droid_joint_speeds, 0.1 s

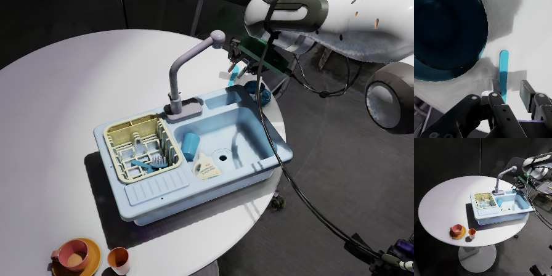R joints -25 70 -2 -53 33 137 19, 794 -317 30, 43 19 -88, 80 36 47, 26. Camera 262 414 772, 43 -49 -76, -75 -66 0

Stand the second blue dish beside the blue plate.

[-0.05, -0.90, 0.05, -1.23, 0.11, 0.20, -0.37, 0.69]
